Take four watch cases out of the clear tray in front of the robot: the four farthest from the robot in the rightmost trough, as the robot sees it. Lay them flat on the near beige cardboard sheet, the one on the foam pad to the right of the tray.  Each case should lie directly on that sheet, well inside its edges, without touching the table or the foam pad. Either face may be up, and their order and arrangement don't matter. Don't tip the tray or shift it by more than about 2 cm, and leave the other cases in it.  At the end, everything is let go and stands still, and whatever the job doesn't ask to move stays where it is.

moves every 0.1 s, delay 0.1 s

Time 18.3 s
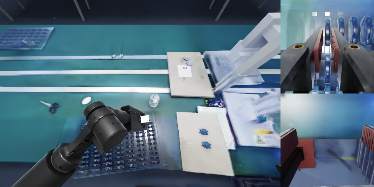C563 R654634235499600500600501501087e680602189 L514650283541590512513507401011e430580207

L501504500
hold
hold
hold
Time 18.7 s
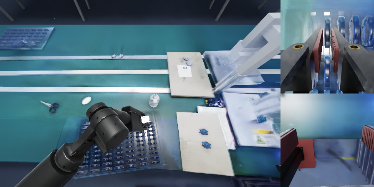C563 R654634235499600500600501501087e680602189 L515651283541590512513507401011e431581207

L500500500500500500496
hold
L500500499
hold
L500493499
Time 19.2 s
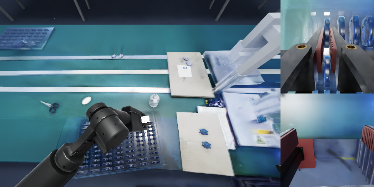C563 R654634235499600500600501501087e680602189 L515651283541590512513507401008e431581207

L500485499
L504472498
L507462497502501501500
L530466495512505501500
